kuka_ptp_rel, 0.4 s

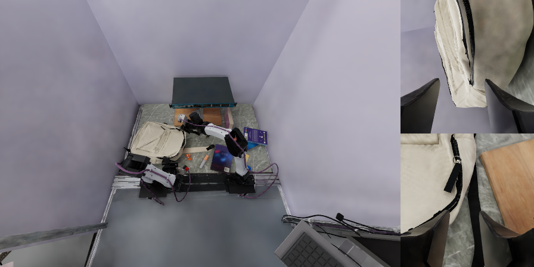R joints 43 117 85 -3 -17 -26, 383 104 122, 37 75 -55, 93 -31 21, 37. L joints -106 83 32 -80 -60 -45, 114 220 115, 92 8 -38, -38 -2 -93, 55. Camera -180 12 975, 51 -3 -86, -2 -100 3

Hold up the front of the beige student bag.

R: PTP_REL {A1 0.02, A2 2.10, A3 1.75, A4 0.41, A5 0.20, A6 0.04}
R: GRIP(35.7)
L: GRIP(55.5)
